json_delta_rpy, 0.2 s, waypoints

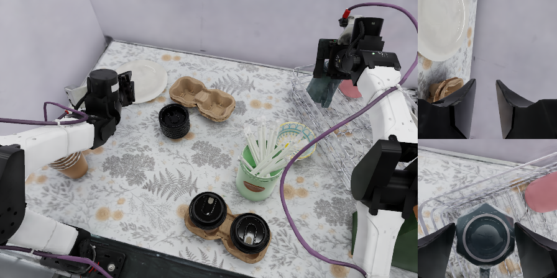R 636 -222 148, 76 14 -64, 18 -98 0, 75. L 452 331 165, 84 39 -37, 34 16 93, 28. Camera -31 -23 750, 51 13 -85, 24 -97 0

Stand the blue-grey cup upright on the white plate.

{"right": {"position": {"x": 4.0, "y": 1.0, "z": 10.5}, "rotation": {"roll": 0.2, "pitch": -1.0, "yaw": 0.6}, "grip": 0.37}, "left": {"position": {"x": -0.1, "y": 0.0, "z": -0.2}, "grip": 0.31}}
